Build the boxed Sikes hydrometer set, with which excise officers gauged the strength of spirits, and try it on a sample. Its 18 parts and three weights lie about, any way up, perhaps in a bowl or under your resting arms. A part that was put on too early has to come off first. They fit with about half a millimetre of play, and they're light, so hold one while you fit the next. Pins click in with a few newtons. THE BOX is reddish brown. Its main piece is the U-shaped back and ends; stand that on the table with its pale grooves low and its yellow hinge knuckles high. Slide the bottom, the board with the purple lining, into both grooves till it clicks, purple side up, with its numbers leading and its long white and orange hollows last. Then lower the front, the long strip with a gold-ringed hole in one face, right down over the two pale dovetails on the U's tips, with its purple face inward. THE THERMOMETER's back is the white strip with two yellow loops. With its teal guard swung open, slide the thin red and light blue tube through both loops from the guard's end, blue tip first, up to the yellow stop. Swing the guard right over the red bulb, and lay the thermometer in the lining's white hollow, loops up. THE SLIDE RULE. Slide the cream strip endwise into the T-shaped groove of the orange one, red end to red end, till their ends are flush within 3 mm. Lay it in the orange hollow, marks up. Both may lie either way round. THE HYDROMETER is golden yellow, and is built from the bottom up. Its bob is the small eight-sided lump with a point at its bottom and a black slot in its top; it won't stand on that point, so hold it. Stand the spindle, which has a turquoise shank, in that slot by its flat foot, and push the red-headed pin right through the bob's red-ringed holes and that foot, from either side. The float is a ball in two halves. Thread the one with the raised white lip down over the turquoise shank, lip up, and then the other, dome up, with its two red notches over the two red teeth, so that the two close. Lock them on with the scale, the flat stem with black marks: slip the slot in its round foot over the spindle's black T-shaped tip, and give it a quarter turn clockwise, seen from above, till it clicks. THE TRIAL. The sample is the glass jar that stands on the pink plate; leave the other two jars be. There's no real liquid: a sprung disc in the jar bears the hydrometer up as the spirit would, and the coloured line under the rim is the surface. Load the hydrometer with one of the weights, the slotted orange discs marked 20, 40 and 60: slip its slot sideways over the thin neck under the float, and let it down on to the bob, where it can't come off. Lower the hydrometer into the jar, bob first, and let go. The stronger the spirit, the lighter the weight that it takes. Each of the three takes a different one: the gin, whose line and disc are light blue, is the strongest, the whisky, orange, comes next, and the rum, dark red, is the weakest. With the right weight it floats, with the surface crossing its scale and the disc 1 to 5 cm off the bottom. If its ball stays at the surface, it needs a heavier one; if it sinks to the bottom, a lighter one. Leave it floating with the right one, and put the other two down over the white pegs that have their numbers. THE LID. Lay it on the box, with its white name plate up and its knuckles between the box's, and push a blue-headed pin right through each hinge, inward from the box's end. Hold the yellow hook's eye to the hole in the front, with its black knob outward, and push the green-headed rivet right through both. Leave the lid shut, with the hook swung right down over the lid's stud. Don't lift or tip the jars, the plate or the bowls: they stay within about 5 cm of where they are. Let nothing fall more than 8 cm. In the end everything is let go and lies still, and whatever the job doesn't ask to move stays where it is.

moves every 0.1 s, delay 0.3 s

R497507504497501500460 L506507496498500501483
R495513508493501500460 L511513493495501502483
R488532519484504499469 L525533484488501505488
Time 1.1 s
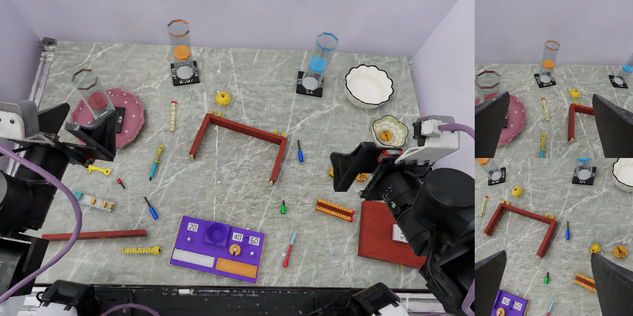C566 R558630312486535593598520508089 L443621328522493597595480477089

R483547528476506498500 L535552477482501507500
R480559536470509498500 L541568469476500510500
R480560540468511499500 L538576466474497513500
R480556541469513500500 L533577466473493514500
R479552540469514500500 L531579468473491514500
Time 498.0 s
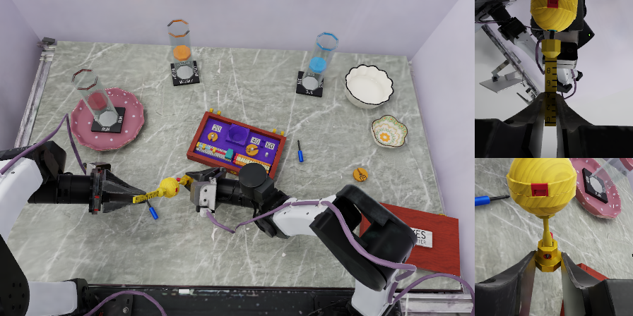C566 R477692321404520522507443582026 L461663303595531508510446584012

R499495500 L500500502
R498495500
R498496499
R498496499
R498497499
R498497498
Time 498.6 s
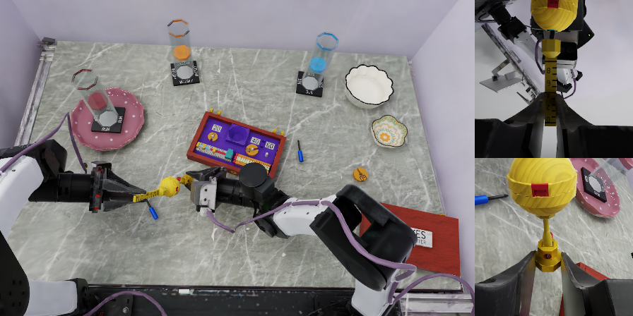C566 R477692321405519523508443582026 L461663303595531507511446584012

R498497498
R499497498 L498501499502499501490
R499498498 L497500498503497501490
R499497498 L497499497504496502490
R499498498 L497499495505495502490
R499500498 L497500494505495502490
R500503498 L496501494504495501490
R501505498 L496502497503495501490
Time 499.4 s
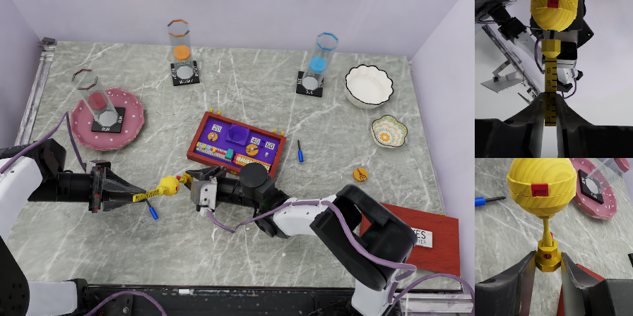C566 R477690322404517523509441581026 L461662303595531509511443582012

R501506498 L497503498501496501490
R501507498 L497503499500497500490
R501507499 L497503499
R501506499 L497503499
R501506499 L497503499
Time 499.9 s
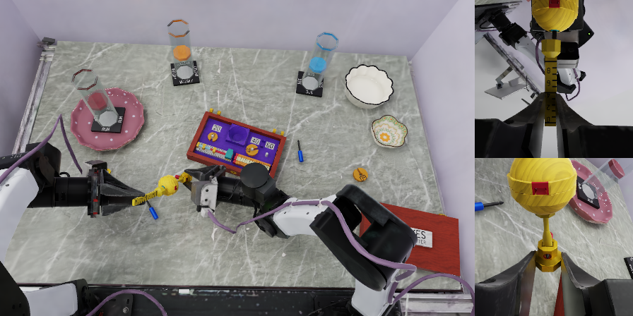C566 R477689322404516522509441580026 L461661301594532513510440580012

R501506499 L498502499
R501505499
R501504500
R501503501
R502503501
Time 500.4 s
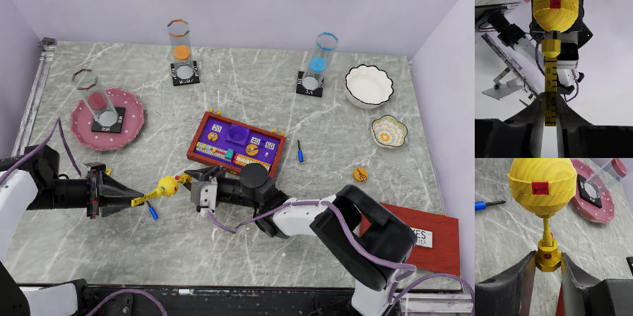C566 R477690321404517522508442581026 L460662301594532514508441580012

R501503501
R501503501
R501502501
R502502501
R502502502
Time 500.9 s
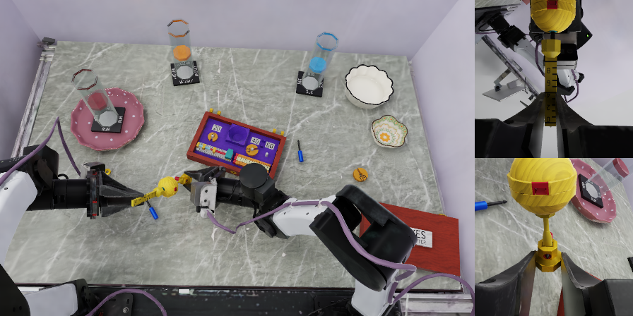C566 R477690321404517521508442581026 L460662301594532515508440580012

R501501502
R501501502
R501500502
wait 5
L500500500
hold
hold
hold
hold
L501501501499501500490
L502502502498502499490
L503503503497502499490
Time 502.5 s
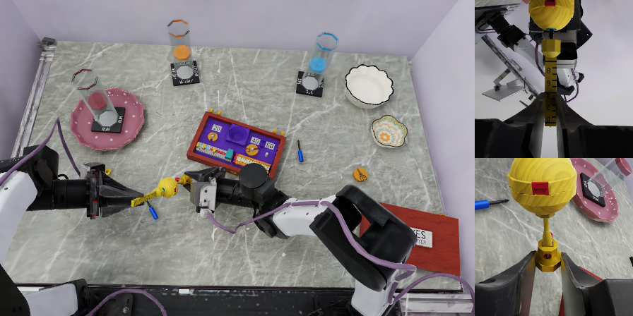C566 R477691321404518521507442581026 L460662301594532514508441580012

L503503504497502499490
L502501503
L502500503
R500498500 L502499502
R500498500 L502499503
R500498500 L502499502
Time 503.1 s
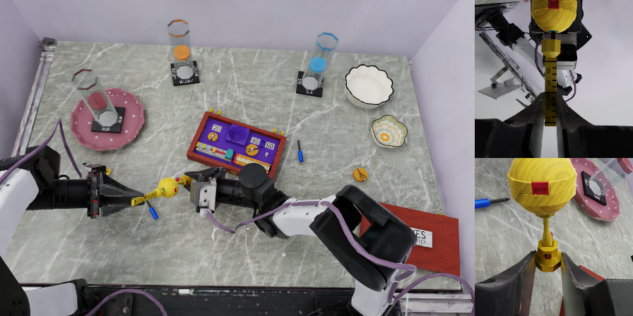C566 R477691321404519521507443582026 L460663302594532513507443582012

R500498500 L502499503
R499498500 L501499502
R499498500 L500499502
R499497500
R500498500
R499498500
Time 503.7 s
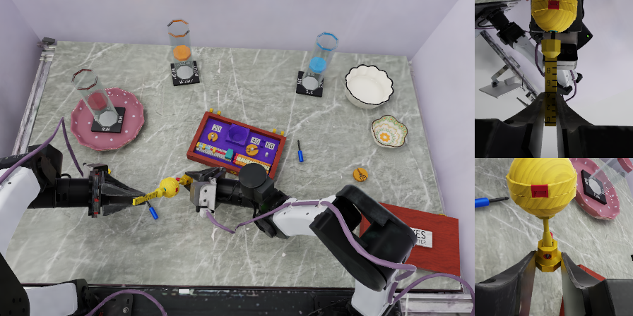C566 R477691321404519522507443582026 L461663302594531512508444582012

R499498499
hold
hold
L501501500
L501502501502499501490
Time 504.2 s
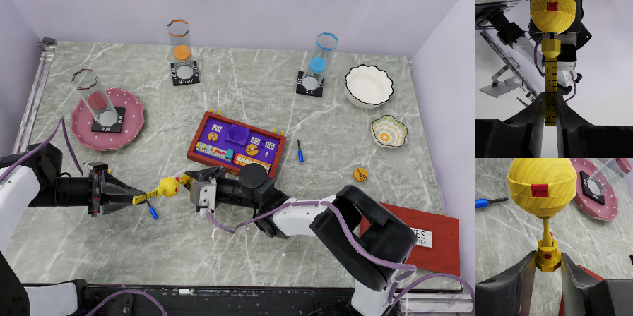C566 R477691321404518522508442581026 L461663302594531512508444582012

L502503501503498501490
L503504501503498501490
R501502499 L504505499503497500490
R501504499 L504506499502497500490
R499500497500499500490 L503506499
R497497495500498501490 L502506500501499501490
R497496495 L501507500
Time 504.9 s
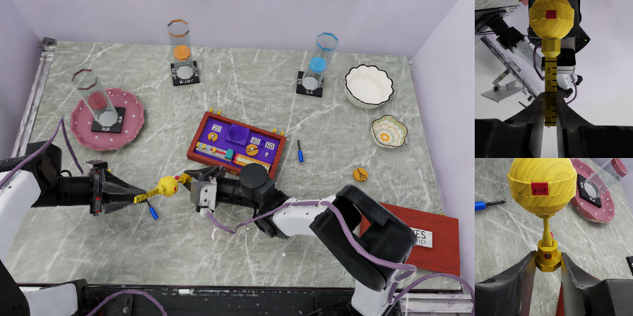C566 R477690321404517522508441581026 L461663303594532516507441580012

R496495495501498502490 L501507499
R495493494501497502490 L500508499
R495493494501497502490 L500508499
R495493494501497502490 L501508499
R497495496501498501490 L501507499
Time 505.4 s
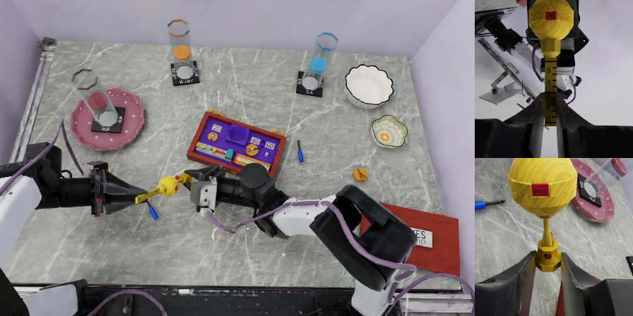C566 R477690321404517522509441581026 L461663303593532516506441580012

R498497498 L501506499
R500498499500500501490 L500506499
R500498499 L500504499
R499497499 L500504498
R499497499 L500504498
R499497499 L500504498
R499497499 L500504498
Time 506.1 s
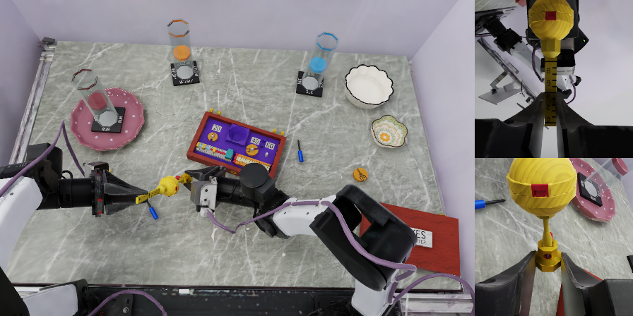C566 R477690321404517522508442581026 L462664303594531517505440580012

R499497499 L500504499
R499497499 L500504499
R499497499 L500504499
R499497499 L500504499
R499497499 L500503499
R499497499 L500503499
R499497499 L500503499
R499495499500496500490 L500503500501503503490
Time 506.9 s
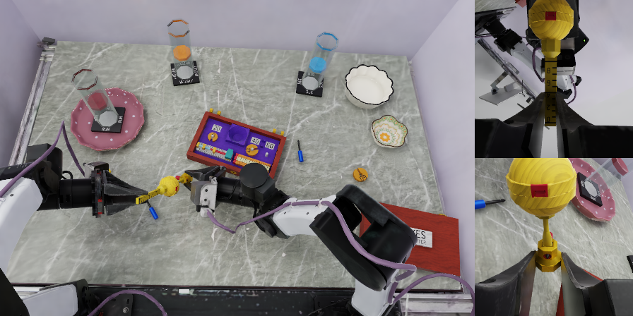C566 R477690321404517522508442581026 L462664303594531517505440580012

R498493500499493498490 L499502501503505505490
R498493499497490495490 L499501502505509508490
R497492500496487493490 L499499503507511510490
R496489501496485492490 L499497502509514510490
R497489499495483491490 L499497500509515511490
R498490496494481489490 L499497498509517511490
R499491493493479488490 L500498496509518512490
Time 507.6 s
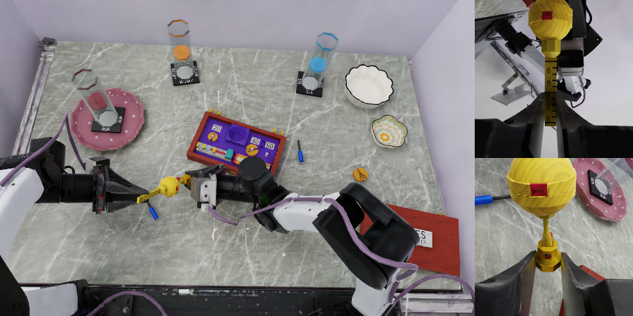C566 R477692322404523514500446584026 L462665304592537511517437576012

R500491491492478487490 L500497496509518512490
R501493489490478487490 L501498495509519512490
R502495488489478487490 L501499494508519512490
R501498486487477487490 L501501494507519513490
R502501483486477488490 L501502493506519513490
